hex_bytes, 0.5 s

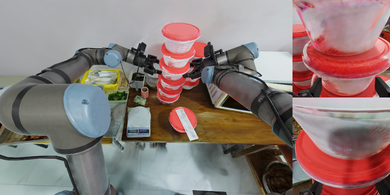R 211 470 545, -81 54 23, 30 4 95, 88. L 88 464 572, 94 30 -15, -16 -2 -99, 88. Camera 767, -2 80 61, 100 2 0

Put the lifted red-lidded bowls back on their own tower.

7BF7FE81F8008008000007BB802810800800800000
